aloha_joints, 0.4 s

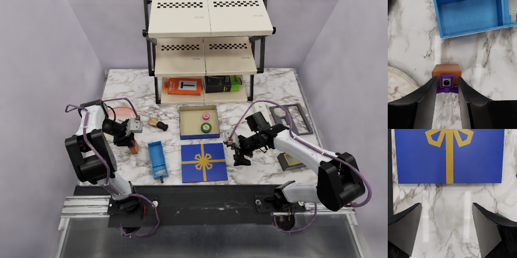R joints 26 75 43 -39 -38 -60, 189 -124 69, -4 67 -74, 100 5 0, 69. L joints 20 93 67 -75 37 109, 255 320 91, 4 -61 -79, -100 -8 2, 27. Camera -179 54 929, 51 -1 -86, -1 -100 0
[0.342, 1.629, 1.167, -1.316, 0.644, 1.897, 0.32, 0.446, 1.303, 0.747, -0.675, -0.662, -1.056, 0.83]

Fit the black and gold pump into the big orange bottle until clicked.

[0.126, 1.659, 1.468, -1.336, 0.186, 1.822, 0.32, 0.446, 1.303, 0.747, -0.675, -0.662, -1.056, 0.84]
